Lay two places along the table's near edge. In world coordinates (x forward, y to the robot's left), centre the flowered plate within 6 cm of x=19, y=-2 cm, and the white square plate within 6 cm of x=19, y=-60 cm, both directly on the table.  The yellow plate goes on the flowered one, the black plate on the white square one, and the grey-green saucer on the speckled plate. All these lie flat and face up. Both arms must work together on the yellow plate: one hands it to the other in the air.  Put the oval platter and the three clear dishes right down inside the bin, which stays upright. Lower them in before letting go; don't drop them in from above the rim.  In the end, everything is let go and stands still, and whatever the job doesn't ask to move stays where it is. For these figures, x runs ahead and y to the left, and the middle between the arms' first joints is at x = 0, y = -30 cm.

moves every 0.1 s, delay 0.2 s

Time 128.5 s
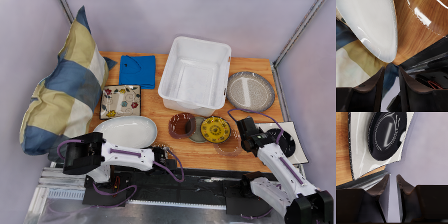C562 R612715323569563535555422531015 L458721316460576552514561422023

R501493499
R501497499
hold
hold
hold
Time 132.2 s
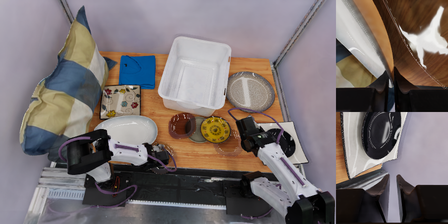C562 R612712323572560536553420529015 L452735325463575555512562423004

L501461500500507502497
L499459503503511503497
L498456506505515504497
L496459508507514505497
L496462510508512505497
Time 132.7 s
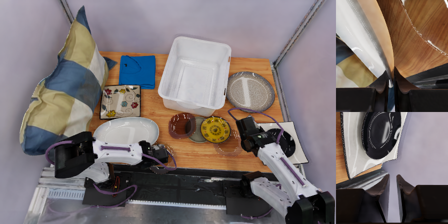C562 R613712323572560536553420529015 L454730323469581550511556418004

L496468510508508506497
L497472511508505505497
L498474511509503504497
L500475511510503503497
L500475511510502502497
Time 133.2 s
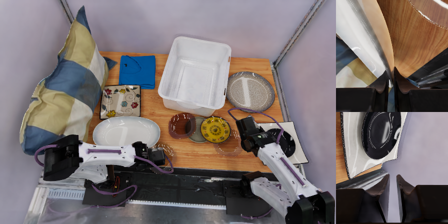C562 R613712323572560536553420529015 L453726322473581552501554416004

L501476511510502502497
L500478512510501501497
L497482511510501502497
L494487510509501503497
L495490510508501504497
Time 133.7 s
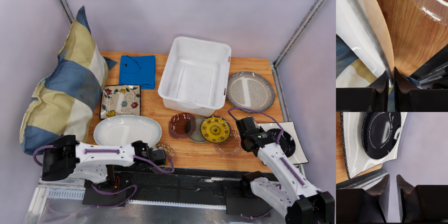C562 R613712323572560536553420529015 L454722323475581553501555416004

L497493509507500502497
L500495507506500501497
L501497505504500500497
L501499503
hold
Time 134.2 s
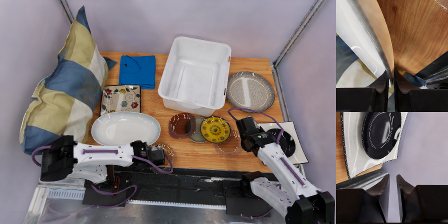C562 R612712323572560536553420529015 L453719325473577558498560420004

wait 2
L501501500
L502498502500501499497
L503494504501502500497
L505483511502507500497
L507473517503511500497
L508457526505516501497
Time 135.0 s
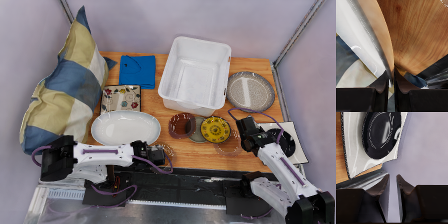C562 R612712323571560536553420529015 L453719325473576559498561421004

L509447533506521503497
L509440538507524505497
L511437540508527507497
L515436541509528506497
L519435542509530505497
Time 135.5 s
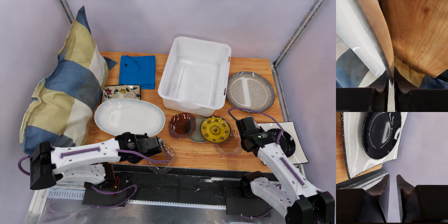C562 R612712323571560536553420529015 L456704334485574566487565425004

L527441545509529502497
L536446548508529497497
L549460549506528493497
L559470551505528489497
L558478541505523486497
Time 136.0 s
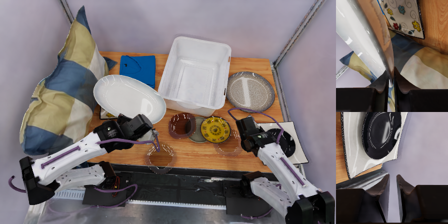C562 R612712323571560536553420529015 L454685346490569572460563434004

L558478539506522483497
L560475541508520480497
L564473550509519478497
L560471545511516477497
L563471547511518476497
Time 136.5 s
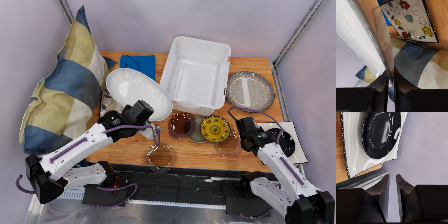C562 R612712323571560536553420529015 L461686355495574567445554436004

L556468537512516476497
L551466533512514476497
L556466540513515475497
L562466548512516475497
L560466545513515475497
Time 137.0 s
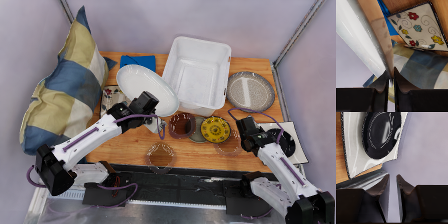C562 R612712323571560536553420529015 L468688363500577564441552438004

L555464538514514475497
L557462539514516474497
L553460535514514475497
L551459534514513475497
L548460530515512475497
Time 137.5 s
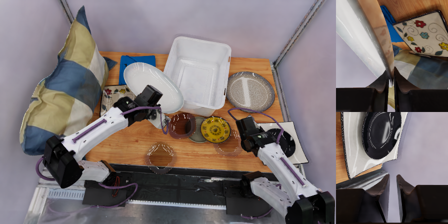C562 R612712323571560536553420529015 L474690369504579562438550439004

L554460538514515475497
L553460537514514475497
L552459536515514475497
L557459540515515474497
L554458536515515475497
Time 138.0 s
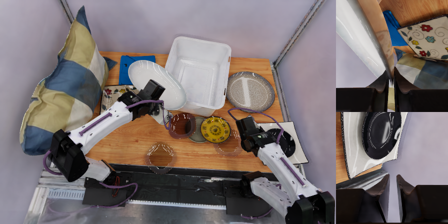C562 R612712323571560536553420529015 L477691374506580560437550440004

L552457535515514475497
L557457540515516474497
L553456536515515475497
L552456535515514475497
L548457529515513475497
